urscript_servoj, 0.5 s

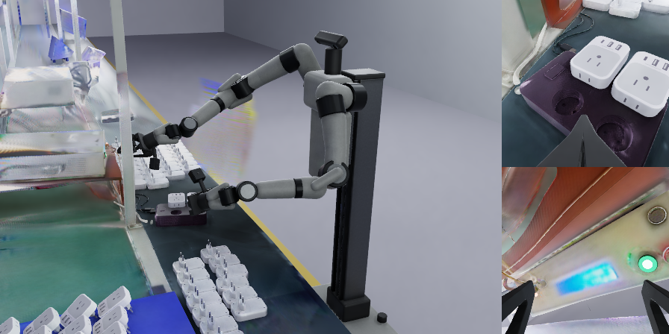R joints -56 24 -63 -60 -69 23 -39, 704 -237 187, 82 -34 -45, 54 71 45, 89. L joints -7 27 -10 -96 7 13 -59, 544 76 84, 33 -85 -41, -93 -37 0, 0. Camera 921 1695 819, -32 -88 -34, -94 35 0
servoj([-0.9835, 0.4131, -1.1057, -1.0429, -1.2116, 0.4060, -0.6838]) # right
rq_move(2) # right
servoj([-0.1257, 0.4749, -0.1821, -1.6820, 0.1149, 0.2224, -1.0357]) # left
rq_move(255) # left

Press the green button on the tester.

servoj([-0.9807, 0.3821, -1.0778, -0.9946, -1.2264, 0.3794, -0.6696]) # right
rq_move(1) # right
